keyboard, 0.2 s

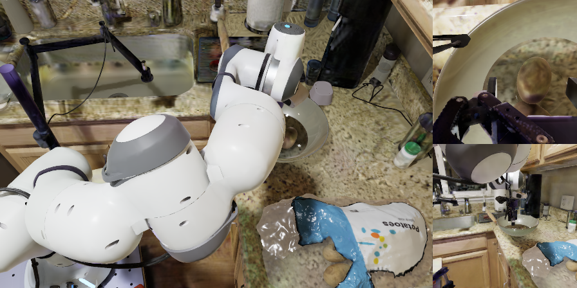R 144 763 628, -5 100 -2, 1 3 100, 79. Camera 863, 0 80 60, 100 0 0

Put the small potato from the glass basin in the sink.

-
